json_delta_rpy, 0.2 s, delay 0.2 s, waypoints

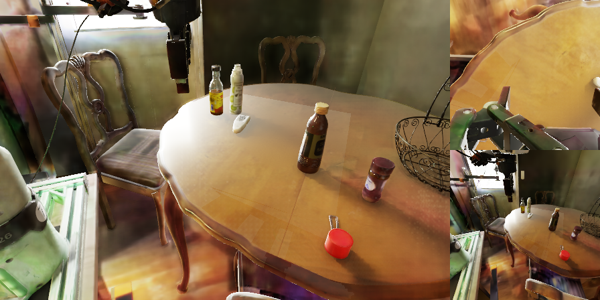R 338 87 326, 9 26 -96, 29 92 28, 88. Camera 228 -396 483, 31 78 -55, 93 -37 1

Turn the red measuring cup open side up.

{"arm": {"position": {"x": 44.4, "y": -16.5, "z": -49.7}, "rotation": {"roll": -5.8, "pitch": 8.8, "yaw": -15.1}}}
